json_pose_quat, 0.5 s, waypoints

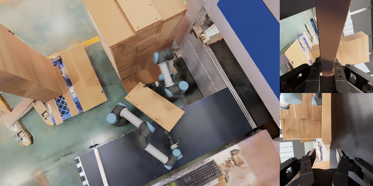R 406 50 74, -95 -1 -32, 32 0 -95, 44. L -249 82 -156, -20 -98 -7, -32 0 95, 18. Camera 196 -194 1941, -18 8 -98, 42 91 0
{"right": {"position": [0.406, 0.050, 0.074], "rotation": [0.408, -0.573, -0.577, 0.415], "gripper": 0.044}, "left": {"position": [-0.249, 0.082, -0.156], "rotation": [0.681, 0.706, -0.189, 0.040], "gripper": 0.018}}

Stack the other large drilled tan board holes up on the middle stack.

{"right": {"position": [0.376, 0.112, 0.066], "rotation": [0.421, -0.581, -0.569, 0.401], "gripper": 0.045}, "left": {"position": [-0.246, 0.082, -0.156], "rotation": [0.681, 0.706, -0.190, 0.043], "gripper": 0.000}}
